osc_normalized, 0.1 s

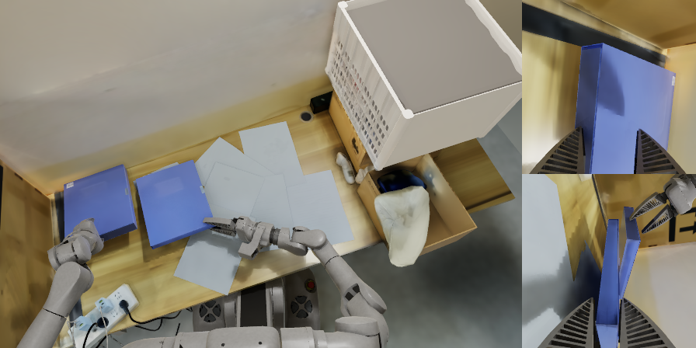R 447 154 77, 28 94 -18, 20 13 97, 31. L 410 526 150, 47 21 -86, 79 34 51, 64. Camera -8 -46 1428, 43 0 -90, -3 -100 -2

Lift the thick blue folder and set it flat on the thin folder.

[0.000, 0.000, 0.000, 0.000, 0.000, 0.000, 0.58, 0.012, 0.004, 0.030, 0.000, 0.000, 0.000, -0.03]
